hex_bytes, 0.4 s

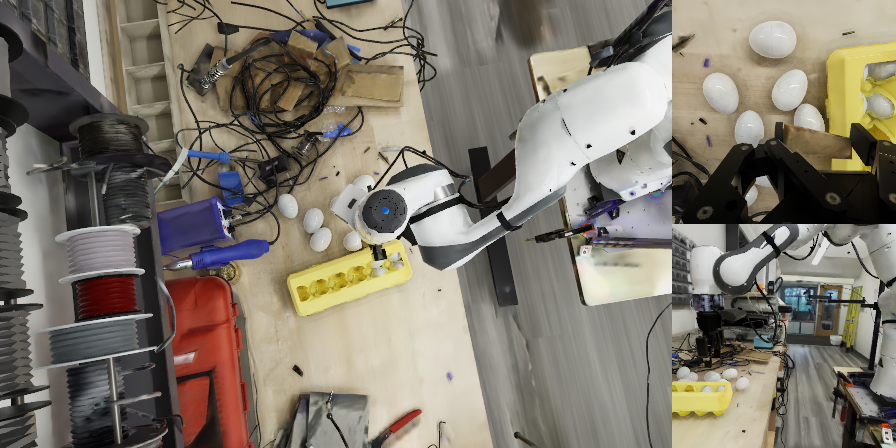R 83 1139 165, 1 100 5, 19 5 -98, 66. Camera 1263, 0 99 16, 100 0 0

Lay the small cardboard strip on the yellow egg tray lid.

73FAA39797E07D570D5C8
